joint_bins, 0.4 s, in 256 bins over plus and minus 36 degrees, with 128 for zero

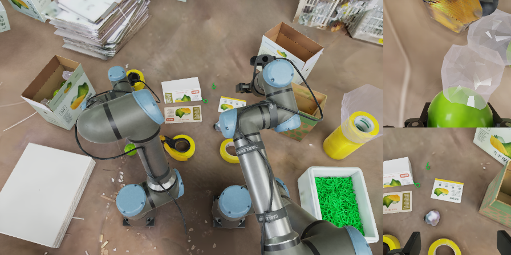R joints -74 -55 -112 -79 83 14, 371 -266 421, 46 -1 -89, 0 -100 1, 87. L joints -65 -108 -118 -46 91 23, 507 300 38, 0 0 -100, 4 -100 0, 57. Camera -231 -43 1269, 46 1 -89, 1 -100 -1

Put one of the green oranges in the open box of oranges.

128 128 128 128 128 128 255 128 133 131 120 128 128 50
